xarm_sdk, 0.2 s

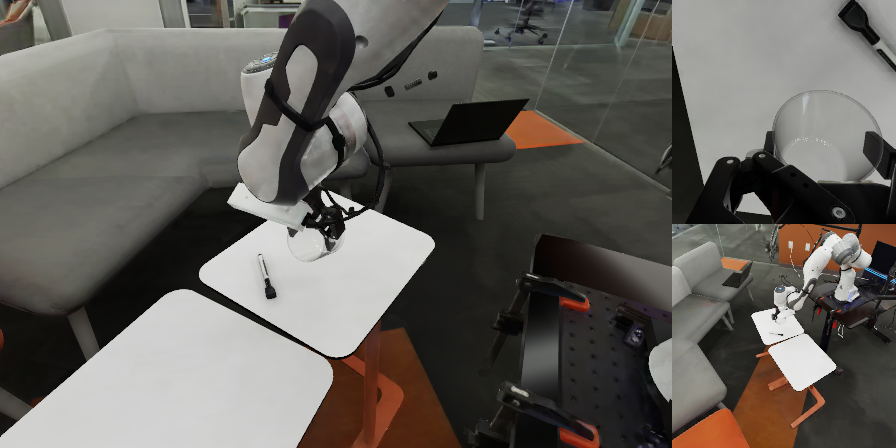R 572 -118 84, -11 -19 -98, 99 -13 -8, 81. Camera 311 403 569, 30 -74 -61, -91 -41 4
arm.set_servo_cartesian([571.8, -117.8, 84.1, -175.2, 11.5, 83.5])
arm.set_gripper_position(781)

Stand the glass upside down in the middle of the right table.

arm.set_servo_cartesian([571.0, -153.7, 74.3, -177.7, 24.7, 78.9])
arm.set_gripper_position(389)
